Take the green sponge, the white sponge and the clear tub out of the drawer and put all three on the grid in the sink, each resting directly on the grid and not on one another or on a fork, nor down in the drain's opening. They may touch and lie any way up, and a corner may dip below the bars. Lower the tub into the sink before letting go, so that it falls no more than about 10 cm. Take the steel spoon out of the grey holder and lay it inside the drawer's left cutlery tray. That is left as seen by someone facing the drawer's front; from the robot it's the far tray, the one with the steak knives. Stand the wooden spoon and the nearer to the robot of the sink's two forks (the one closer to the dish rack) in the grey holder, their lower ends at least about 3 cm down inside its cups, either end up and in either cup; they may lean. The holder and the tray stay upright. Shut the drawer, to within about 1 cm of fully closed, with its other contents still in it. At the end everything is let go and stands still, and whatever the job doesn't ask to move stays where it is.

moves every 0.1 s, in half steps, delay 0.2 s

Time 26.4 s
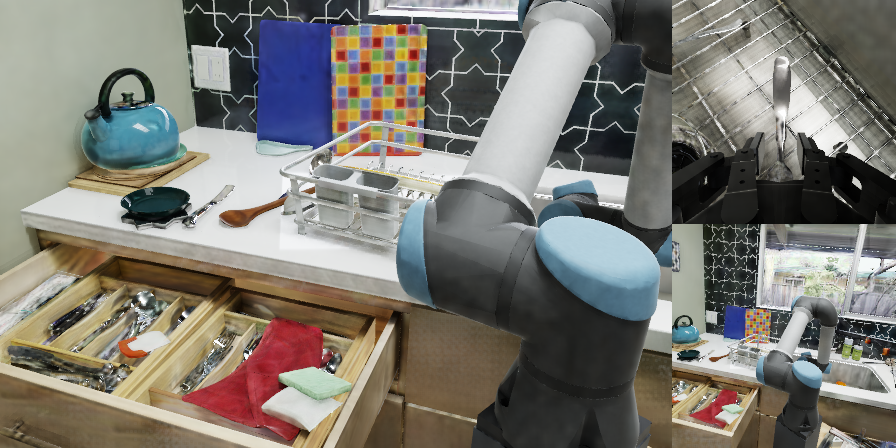C525 R631673485526588459415500447030

R502506498
R500502498500500500484
R498500498500500500485
R498500498500500500485
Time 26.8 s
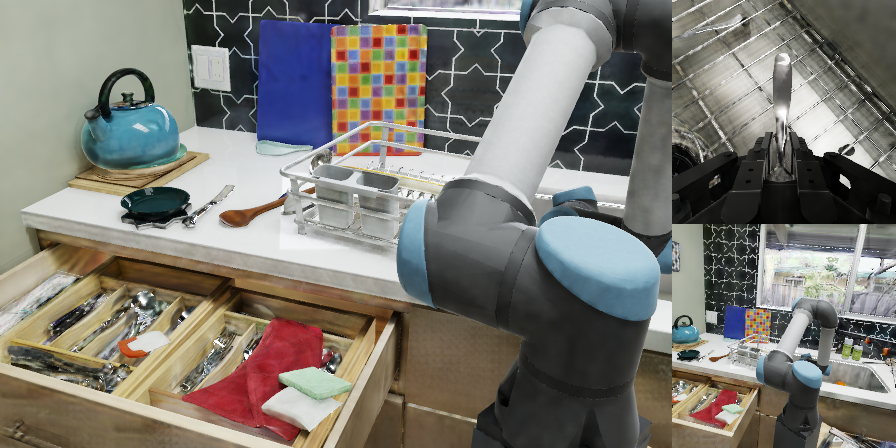C525 R632674485526587458415500447015

R498500498500500500485
hold
R497500496
R497500496
R497500496
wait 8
R494482501
R491466504
R479424510503496506490
R470386514508494509490
R453346512515490516490
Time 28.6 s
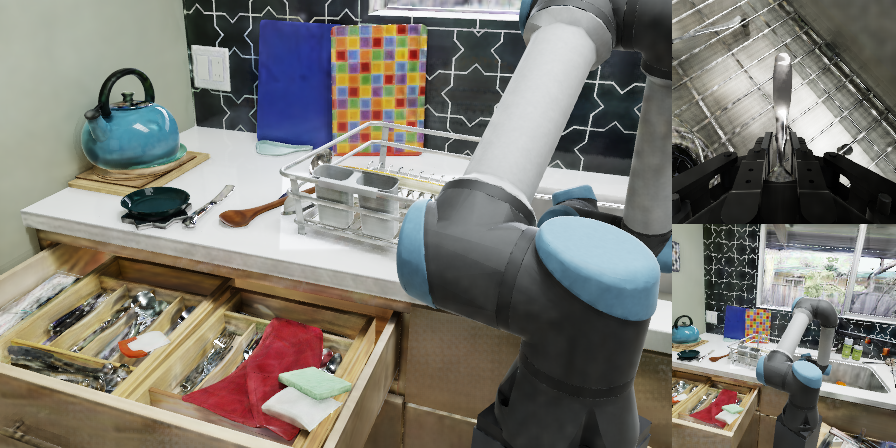C525 R631672485526587459415500447015

R439318509522488520490
R423300504527484526490
R413292499532482529490
R402290495536480528490
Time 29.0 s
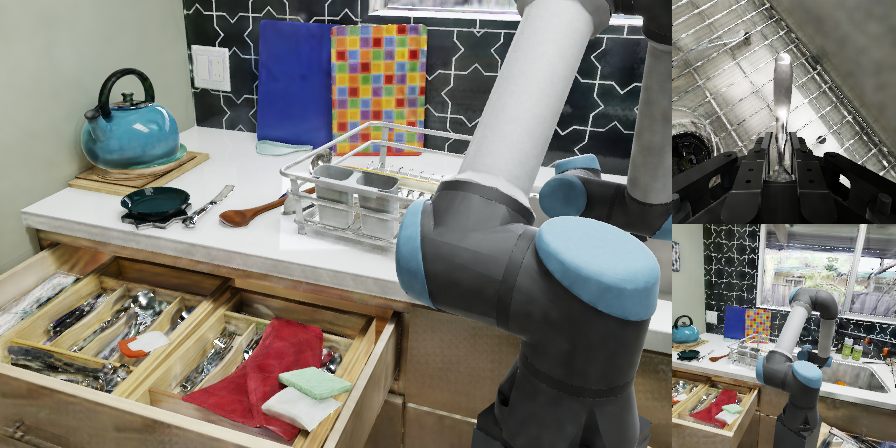C525 R625654487521591465418498443015

R393292493537478526490
R386294490539476524490
R381296491538476522490
R376300490540474517490
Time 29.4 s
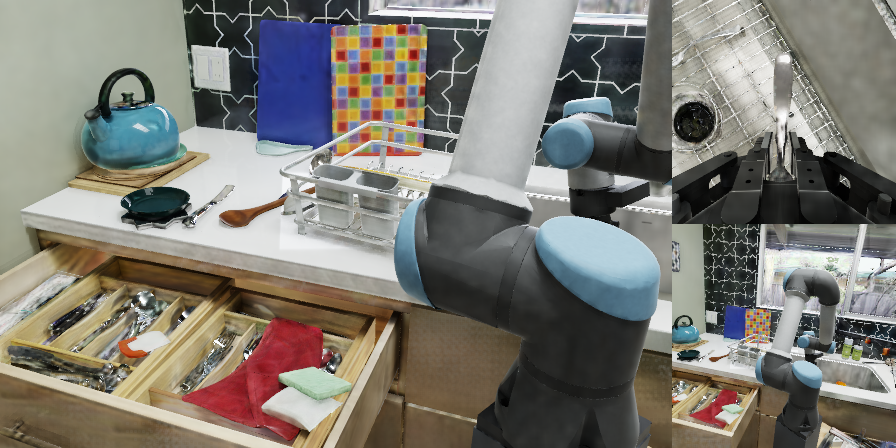C525 R613629487513597481423497436015

R372302490541474515490
R364308492541472515490
R357312493541470515490
R345322495542468517490
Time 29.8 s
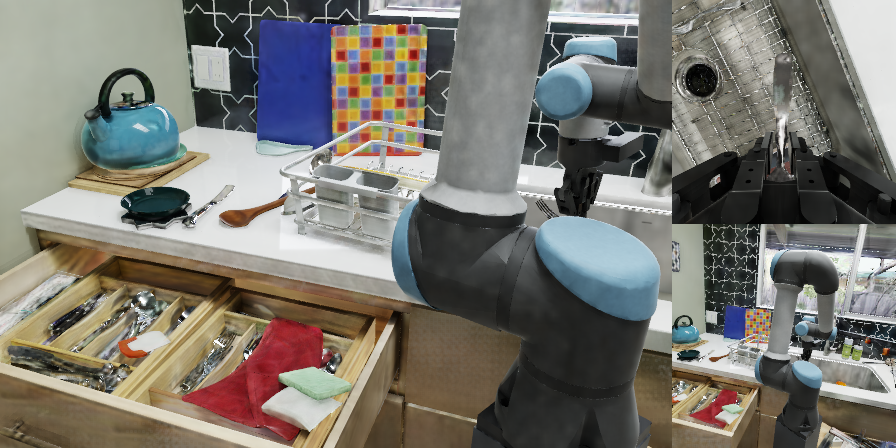C525 R599605486506600498430503429015

R335330499542466517490
R324342503540462519490
R316352505538462522490
R304364509537460526490
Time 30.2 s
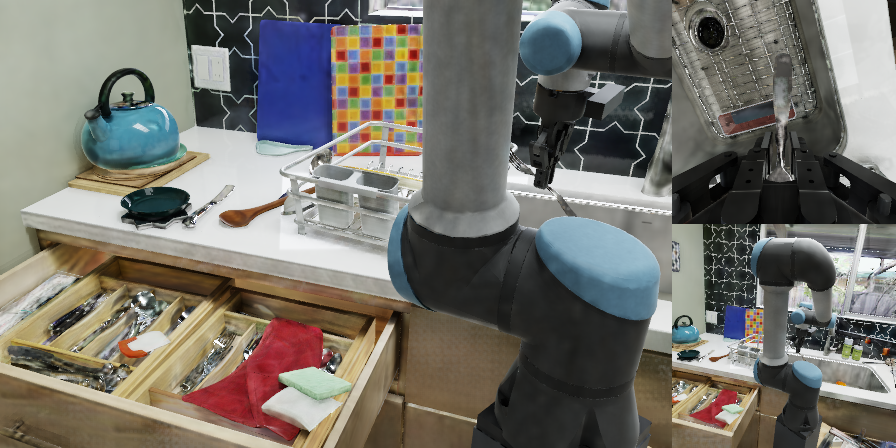C525 R580584486498599516439512421015

R299372512535458526490
R292384517534456530490
R288392520534456530490
R280404521531454535490
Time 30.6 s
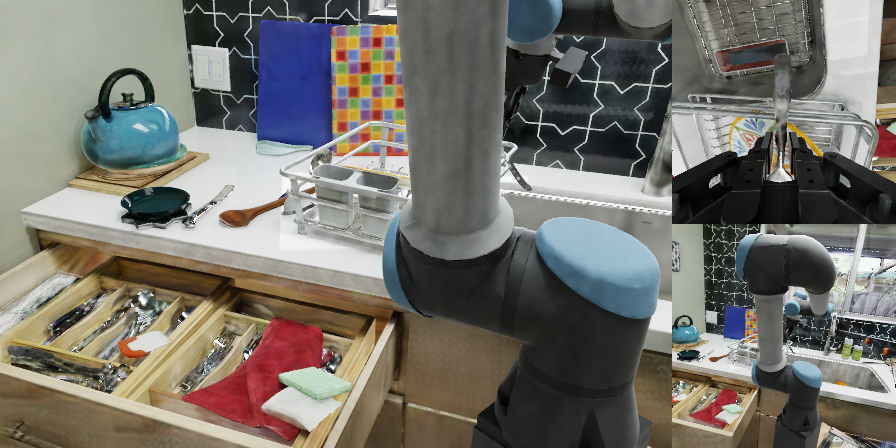C525 R557569488484594529451518415015

R276414520527452540490
R272432521523450547490
R268446519518448554490
R278470518510450557490
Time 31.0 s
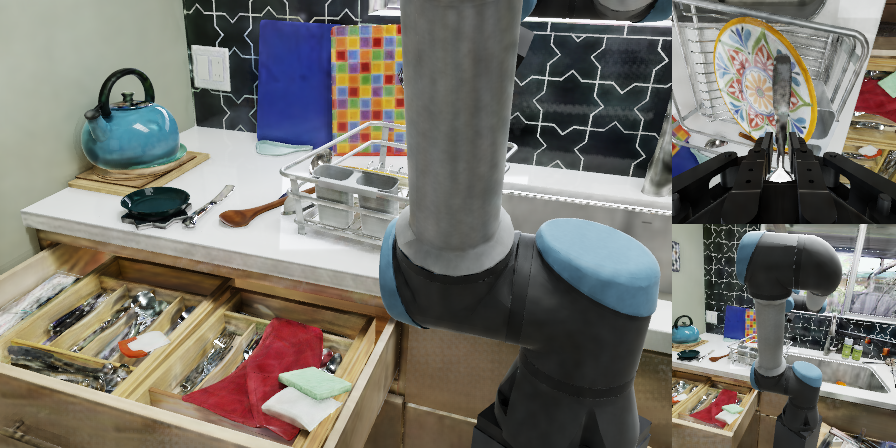C525 R530558491464586535465522409015

R287490516503452560490
R329502512499462553490
R367510508496470543490
R414508505497480529490
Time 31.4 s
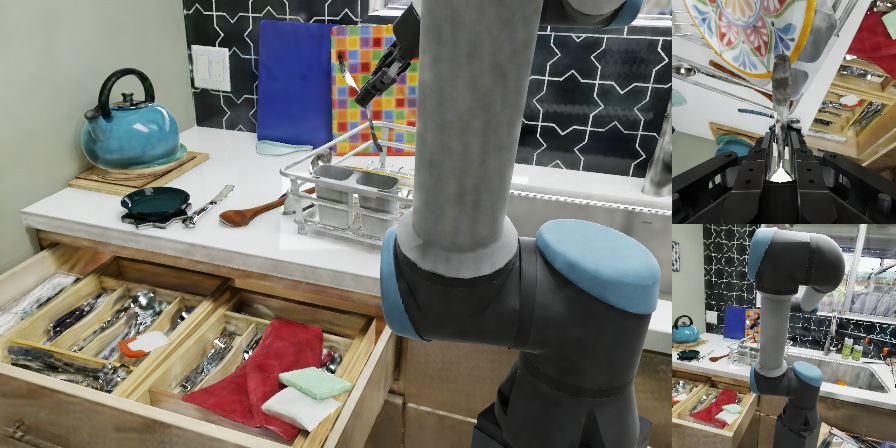C525 R504556493438573528479519404014

R450504503499488516490
R474500503499494508490
R486498502
R494496503
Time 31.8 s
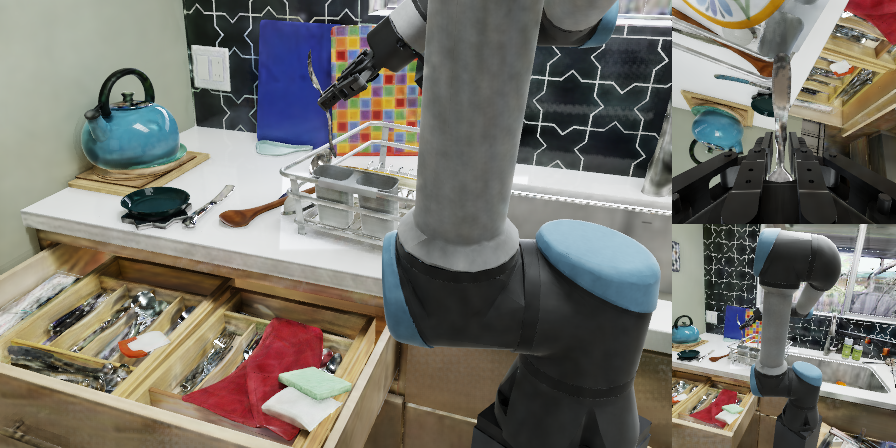C525 R494557493428566521485515402015

R496496503
R498496502
hold
hold
